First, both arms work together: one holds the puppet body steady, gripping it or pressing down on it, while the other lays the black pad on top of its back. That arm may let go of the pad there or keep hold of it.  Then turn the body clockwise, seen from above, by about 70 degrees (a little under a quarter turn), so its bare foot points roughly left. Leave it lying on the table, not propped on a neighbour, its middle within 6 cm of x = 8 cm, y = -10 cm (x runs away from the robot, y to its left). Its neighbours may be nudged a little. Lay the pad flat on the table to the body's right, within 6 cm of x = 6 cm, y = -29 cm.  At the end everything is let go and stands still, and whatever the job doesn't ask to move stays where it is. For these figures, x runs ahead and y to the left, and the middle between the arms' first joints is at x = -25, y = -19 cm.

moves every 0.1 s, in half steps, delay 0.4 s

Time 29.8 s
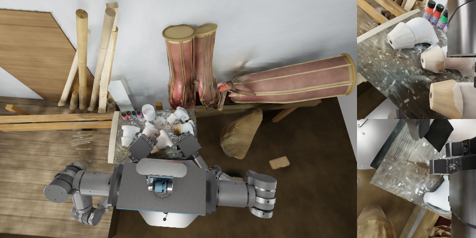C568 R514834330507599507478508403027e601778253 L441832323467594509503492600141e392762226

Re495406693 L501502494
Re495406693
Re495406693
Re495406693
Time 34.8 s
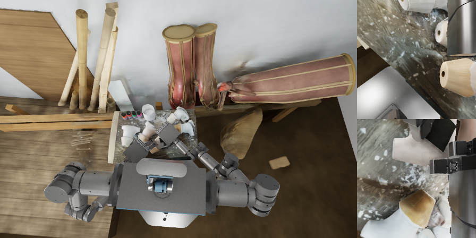C568 R482839349512599503498503400026e568768277 L441842315495600494502506600142e385766229

R509494509511500483500
R513494513512500479500
R511494509509500483500
R507496507507500487500
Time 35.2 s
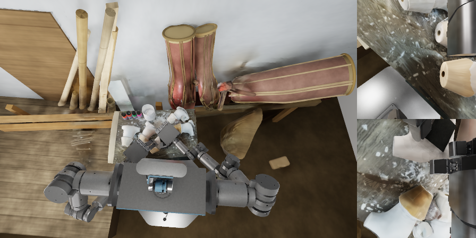C568 R483837349520598507498508400026e568769276 L441842315495600494502506600142e385766229

R502500504503500494500
R498502500
R500506500
R500508500
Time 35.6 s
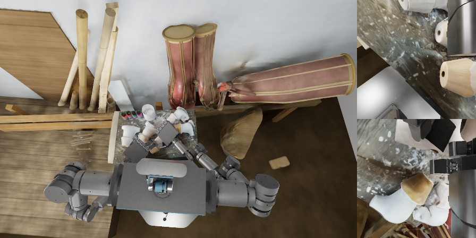C568 R486836353534593515500516401026e567769274 L441842315495600494502506600142e385766229

R500506500
R500504500e493500491
Re493500491
hold
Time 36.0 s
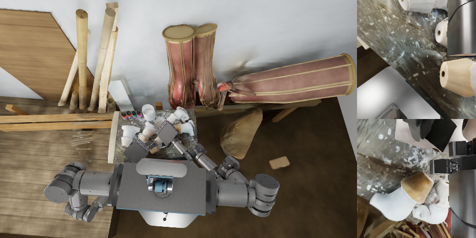C568 R486838352534593515500516401026e565768274 L441842315495600494502506600142e385766229

hold
hold
hold
hold
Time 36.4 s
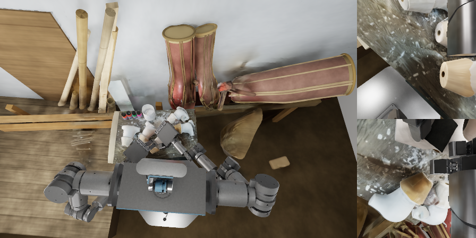C568 R486838352535592516501517401026e564768273 L441842315495600494502506600142e385766229

hold
hold
R502496500
R504492498498500502500
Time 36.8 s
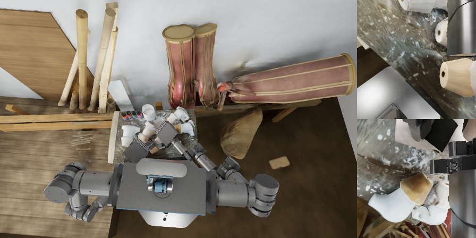C568 R486838352534593516500517401026e564768273 L441842315495600494502506600142e385766229

R506484497496500504500
R510478497497500506500
R512478497499500506500
R512480495498500504500
R508484497496500504500
R506488499
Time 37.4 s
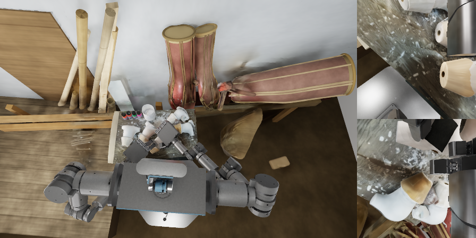C568 R486834352531594514500515401026e568770273 L441842315495600494502506600142e385766229

R504494500
hold
hold
hold
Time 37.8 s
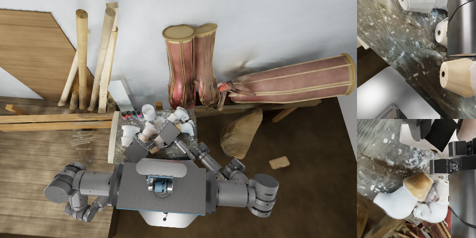C568 R488831351528595512500512401026e573771272 L441842315495600494502506600142e385766229

R515502493498500504500
R531504485499502506500
R558508475497502506500 L502492502
R575510463493502511500 L502482502
R585516462493504511500 L504470502
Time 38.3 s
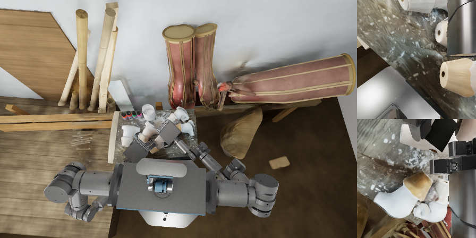C568 R489830350527596512500512401026e576773271 L441842315495600494502506600142e384766229

R587518460495504510500 L506460503
R573520466495504508500 L506462505
R560526475495502506500 L505468506
R552542477495502508500 L501478514502500504500
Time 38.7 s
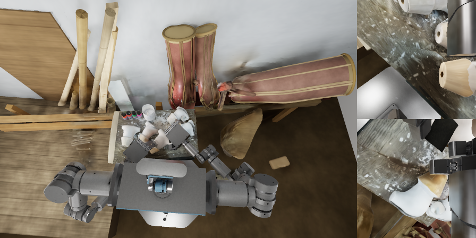C568 R504832344520598507497508400026e591776266 L441840315493600494502506600141e384765228

R550556478497502508500 L500486520505502508500
R546566480497502506500 L498488528509502515500
R541570482496502504500e494504480 L497488538514500521500
R529556487496502502500e482508479 L500488546516500525500
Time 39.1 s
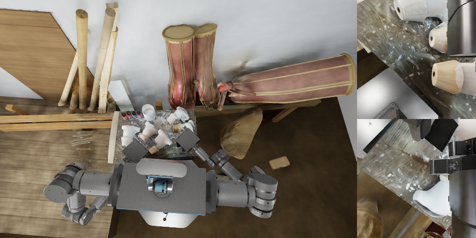C568 R515837337513599503494504400026e603776261 L442833316492600494502506600141e382764227

R519546490 L498490548517500529500
R508532495 L498490548517500529500
R502522500 L498492550519502528500
R500514500 L500494544516502525500
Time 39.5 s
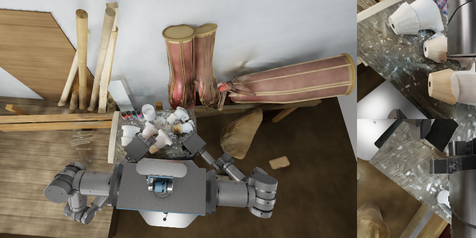C568 R526851333508600500492501400026e606776259 L441832323479598502503499600141e385765228

R500512500e481504490 L499494538514500521500e551496512
R498506500e483504485 L500496526509500515504e543494506
R500502500 L499498516505498510500
R500500500500500502516 L499498508
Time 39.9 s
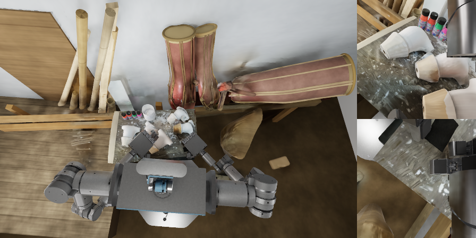C568 R527857333508600499492500400026e602777258 L440829335456588517506484599141e394766231

R500500500500500502516
R500500500500500500518
R500498500500500500513
R502490500500500500508
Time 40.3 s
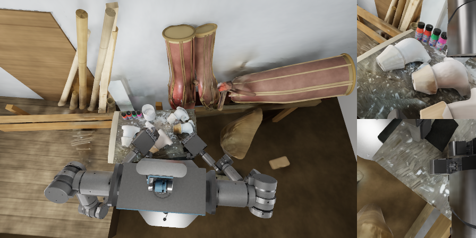C568 R527858333508600500492500400037e600777257 L440829339448583521507480598144e400765232

R502482498500500500505e509500483
R504472496e516500479
R508468497
R517464492500500500506
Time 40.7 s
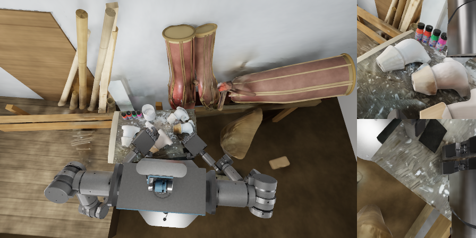C568 R526857333507600500492500400058e601777256 L440829339448583521507480598144e401765232

R527460486500500500506
R544456480500500500505
R556452475
R560456473
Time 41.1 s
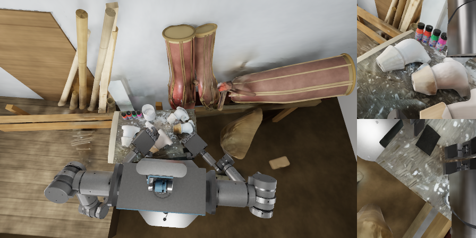C568 R528851332507600500492500400062e606776253 L440829339448583521507480598144e401765232

R558460473 Le490504503
R545470482 Le490504503
R531480487
R515490493
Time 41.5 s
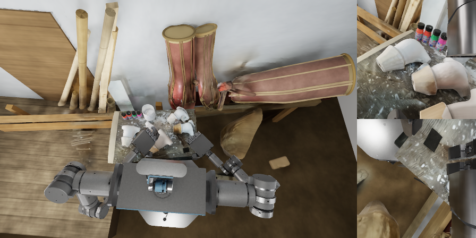C568 R539840327507600499492500400070e619772248 L440829339448583521507480598144e400765233

R506498497
hold
hold
hold
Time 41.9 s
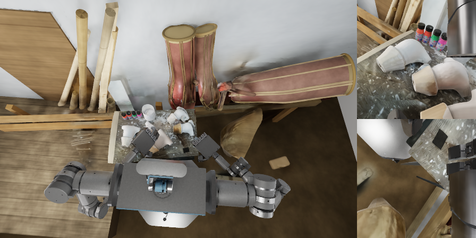C568 R546836324508600499492500400070e627768244 L440829339448583521507480598144e400765233

hold
L500510500
L498522498
L497534494
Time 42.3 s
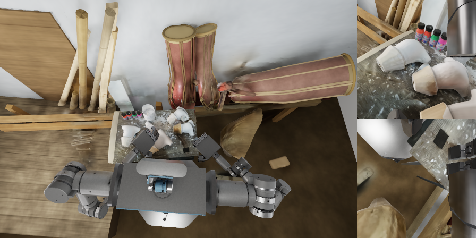C568 R546836323508600499492500400070e628767244 L440829339448583521508480598144e400765233

L495542492
L497540492
L497534492
L501522492
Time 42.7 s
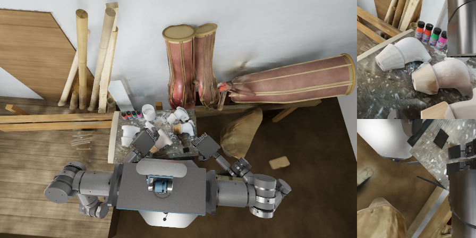C568 R546836323508600499492500400070e628767244 L440833338448582522508479597145e402765233

L503512492
L507508491
L509508491
L511506491500498496500e498500500
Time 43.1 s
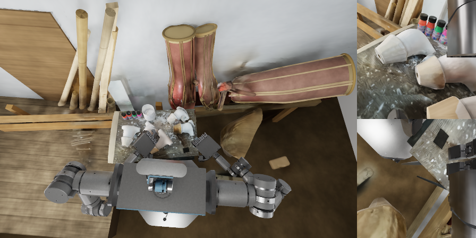C568 R546836323508600499492500400070e628767244 L439840337447582521508480598145e405765235

L513504491497496494500e498500500
L517506490495496490500
L517506490495494488500
L519508488495488484500
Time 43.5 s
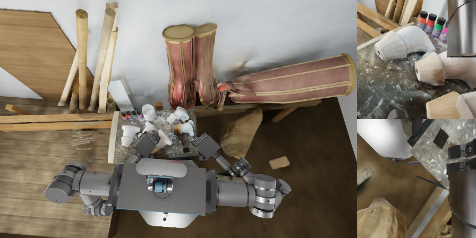C568 R546836323508600499492500400070e628767244 L441841335448583521507479598145e407764235

L521512486492486479500
L523516484490484475500
L525514482490482473500
L528516479487480469500e511496507
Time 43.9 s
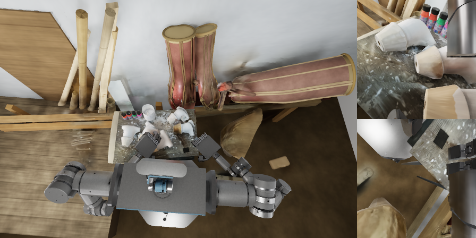C568 R546836323508600499492500400070e628767244 L445842333455588516500482598145e409763235

L530516479487478467500e513498509
L527512484490482473500
L519510488492486477500
L509506493495492488500
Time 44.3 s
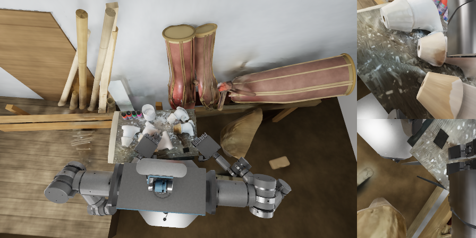C568 R546836323508600499492500400070e628767244 L450846329474596503483492598145e413762236

hold
hold
hold
hold
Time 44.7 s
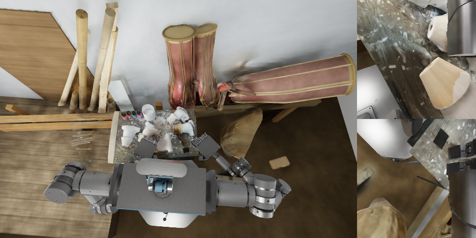C568 R546836323508600499492500400070e628767244 L455848326491599494472503596145e415762238

L506498505500500500493
L513498511500500500493
L520496522500500500485
L527494528500500500487
L527492528500500498481
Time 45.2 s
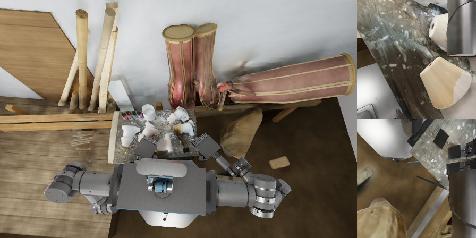C568 R546836323508600499492500400070e628767244 L455848326491599494472503596144e416761238

L525494528500500498485
L516496527502500500476
L514496523502500500479
L510498517500500500481e516496517
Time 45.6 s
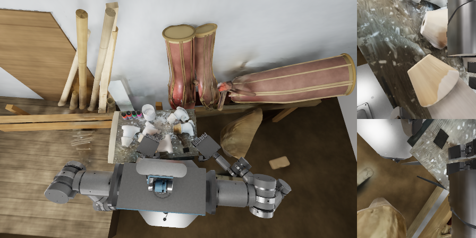C568 R546836323508600499492500400070e628767244 L460847331491599494472503596116e419761243

L507496515500500500486
L503498508500500500495
hold
hold
